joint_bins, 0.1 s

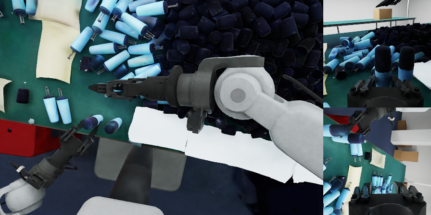R joints 27 43 -86 107 -33 31 8, 338 107 257, -16 90 -41, -16 39 91, 53. L joints 110 -28 3 -115 -13 -29 -29, 214 160 76, 83 -46 -30, -49 -87 -2, 34. Camera 370 -25 721, -11 -3 -99, 20 -98 1

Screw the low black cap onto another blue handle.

129 128 127 128 128 128 128 152 127 127 129 130 128 127 129 0
